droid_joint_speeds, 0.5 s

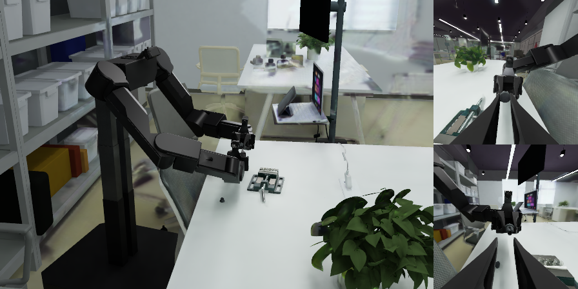R joints -53 16 65 -42 -8 68 -63, 475 2 147, -16 96 21, 99 16 0, 27. L joints 30 -18 -23 65 33 -66 1, 476 36 163, 21 -97 12, -98 -20 6, 18. Camera 983 -1670 813, -32 88 -34, 94 34 0

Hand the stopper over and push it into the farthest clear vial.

[0.05, 0.15, -0.16, -0.31, -0.55, 0.02, 0.99, 0.72, 0.03, -0.11, -0.08, 0.48, 0.73, 0.81, -1.21, 1.00]
